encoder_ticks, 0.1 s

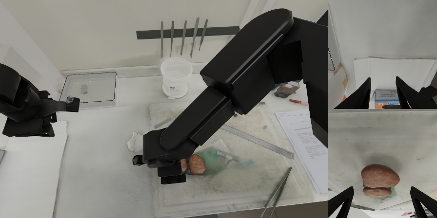R joints -72 -1 129 -113 -73 -31 81, 311 -22 55, 1 -37 -93, 100 5 -1, 87. L joints 43 -73 -59 120 67 -34 -87, 380 323 179, -1 8 -100, -98 -20 -1, 40. Torso joints 45. Base. Camera 219 27 543, 51 -2 -86, -2 -100 1
1227,2033,3517,766,1218,1692,2974,87,2538,1223,1373,3410,2810,1665,1058,40,45,0,0,2048

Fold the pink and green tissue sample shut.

1251,2033,3535,794,1228,1694,2958,88,2542,1219,1372,3410,2810,1665,1057,40,45,0,0,2048
